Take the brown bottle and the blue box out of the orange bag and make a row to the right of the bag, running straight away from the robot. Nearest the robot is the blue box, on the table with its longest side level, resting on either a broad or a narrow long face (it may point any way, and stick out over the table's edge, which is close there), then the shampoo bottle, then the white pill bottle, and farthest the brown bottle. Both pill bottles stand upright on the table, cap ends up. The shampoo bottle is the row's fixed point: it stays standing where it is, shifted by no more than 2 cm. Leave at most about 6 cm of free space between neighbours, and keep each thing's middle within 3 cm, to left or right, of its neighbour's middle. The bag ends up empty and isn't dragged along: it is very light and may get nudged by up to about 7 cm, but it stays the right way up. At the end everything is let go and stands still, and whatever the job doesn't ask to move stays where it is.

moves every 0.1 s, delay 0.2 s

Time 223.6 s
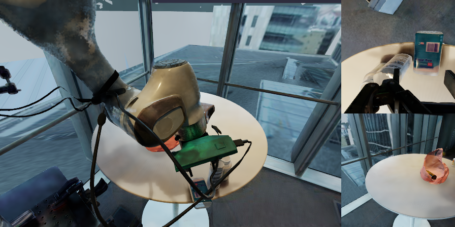C532 R521605338526597503404526490066e429471293

R479502533501514507500
R482504534501514508500
R482505536501516508500
R480505543501517509500
R483507537500514508500
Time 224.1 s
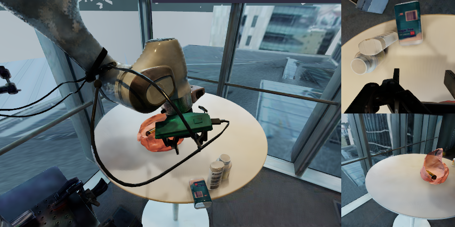C532 R513601350520598501402520507066e424469295

R483508540500514508500
R482508541501515508500
R480508546501517509500
R483508538501514508500
R482508539500514508500
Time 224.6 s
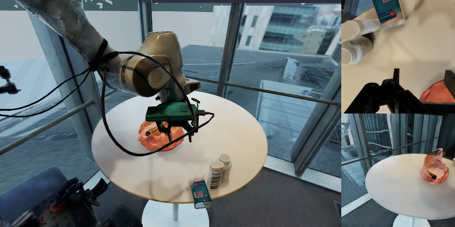C532 R507600364514599500404514524066e425470298

R481509541500515509500
R478508547500517510500
R482509539500513509500
R481509541500514509500
R480509542500515509500
